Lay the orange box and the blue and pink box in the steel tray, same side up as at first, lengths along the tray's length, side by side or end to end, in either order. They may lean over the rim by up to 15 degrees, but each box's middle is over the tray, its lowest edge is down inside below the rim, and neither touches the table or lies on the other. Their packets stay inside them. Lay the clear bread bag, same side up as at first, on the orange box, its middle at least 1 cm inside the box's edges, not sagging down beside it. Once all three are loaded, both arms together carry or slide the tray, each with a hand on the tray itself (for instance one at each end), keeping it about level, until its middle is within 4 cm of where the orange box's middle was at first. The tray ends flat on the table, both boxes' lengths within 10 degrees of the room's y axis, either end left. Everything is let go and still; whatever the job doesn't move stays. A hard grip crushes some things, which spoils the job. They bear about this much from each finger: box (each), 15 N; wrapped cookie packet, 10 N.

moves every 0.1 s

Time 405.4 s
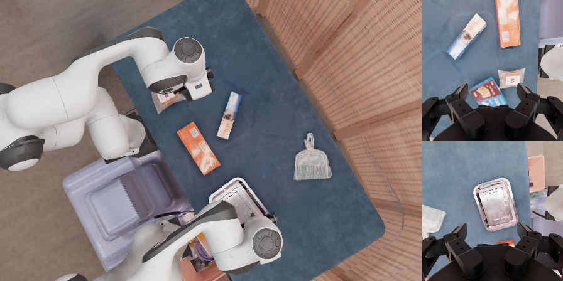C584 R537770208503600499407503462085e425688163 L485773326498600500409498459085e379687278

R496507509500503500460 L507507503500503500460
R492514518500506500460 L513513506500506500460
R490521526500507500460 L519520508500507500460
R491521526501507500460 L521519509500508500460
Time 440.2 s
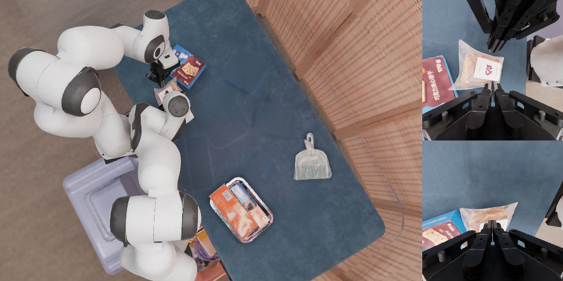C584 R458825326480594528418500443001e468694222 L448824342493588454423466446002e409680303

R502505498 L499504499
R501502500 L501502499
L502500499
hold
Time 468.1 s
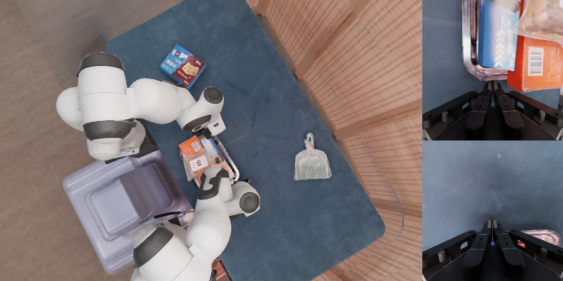C584 R525840237493599511415500448001e481684194 L489840295485596476418474449002e436684294

R476498530 L490496518499503499499
R478499527500502500499 L491496516
R483499521 L495496508
R486499518 L497496504499501500499
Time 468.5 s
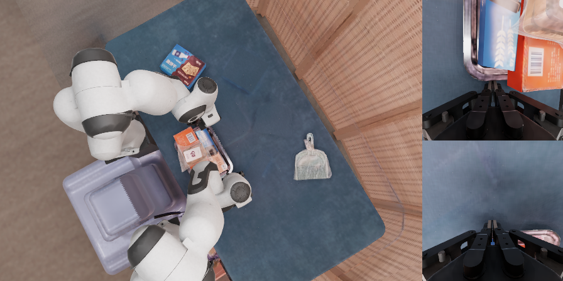C584 R519840244493599511414500450001e479684196 L485840303485596476417475450002e434683297

R488499517 L498496503
R487499519501501501499 L497496505499502500499
R488499518 L497496504
R492499514 L499496499
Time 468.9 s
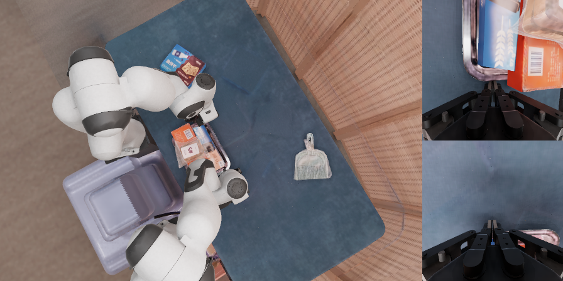C584 R516840247493599512413500451001e478684197 L482840307484596476416474452002e433683298

R492499513 L500496498
R491499514 L500497499
R490499515 L500497501
R491499515500501500499 L500496500
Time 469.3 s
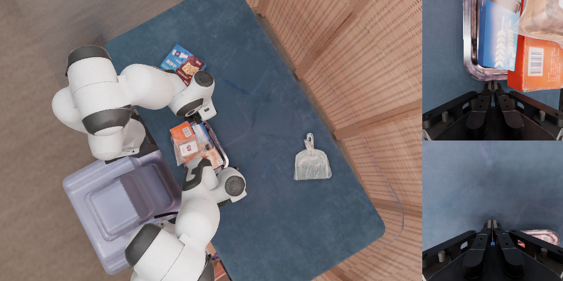C584 R514840249493599512413500451001e478684198 L481840309484596476416474452002e432683298

R493499513 L501496498499501499499
R495499511 L502496495
R496499509 L503497493
R496499509 L503497493
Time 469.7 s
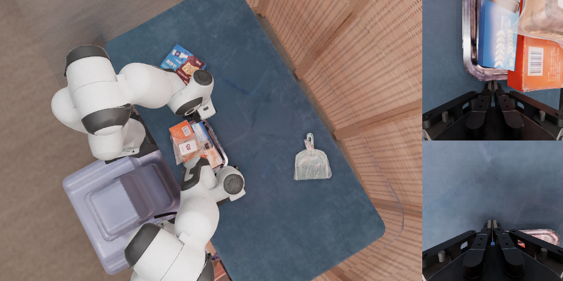C584 R513840250493599511412500452001e478685198 L480840310484596476416475453002e432683299

R496499509 L503497493
R496499509 L503497493
R496499509 L503497493
R496499508 L503497493
R496499508 L504497493
R498501504 L501499498
R501503500 L499501502
R503496495 L496494507
R507487491 L494487511
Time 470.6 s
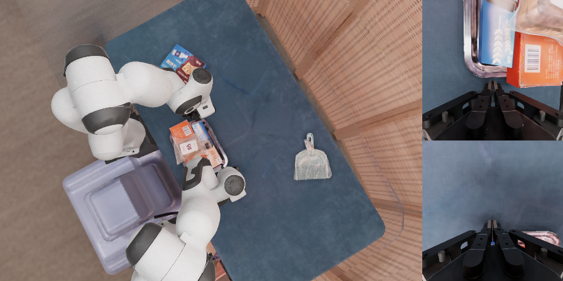C584 R515839249493599512412500452001e477684197 L480839312485596476416475453002e430682299

R504475492 L494475508
R501469495 L496469503
R499468498 L497468500
R501469497 L497469502
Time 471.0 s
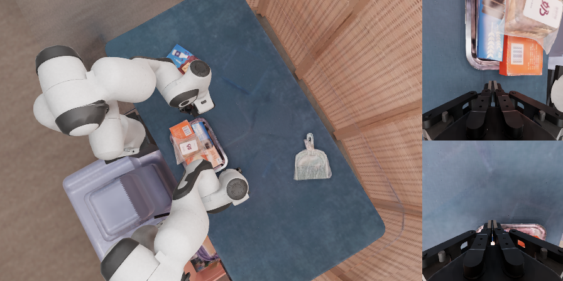C584 R515827247493599512413500452001e464680189 L479827314485596476415475453002e415680297

R501471496500500500540 L496470503500500501540
R502470495500500500540 L497469502500500501540
R501470496499500500540 L497469501499500501540
R501469496499500500540 L497469501499500500540
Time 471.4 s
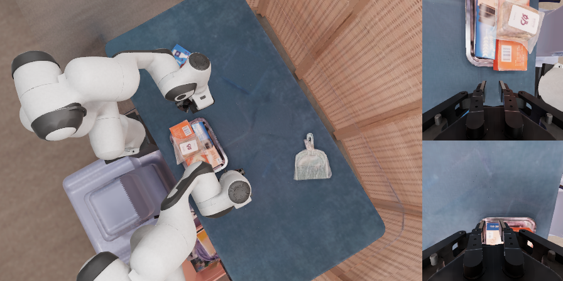C584 R516815246493599512413500451029e451680181 L478814315484596475416474453028e403680295

R501482498499500500540 L497482501500500500540
R500495498500500500540 L498494500500500500540
R500504499499500500540 L498503499500500501540
R501501500500500499533 L500502500500500500534
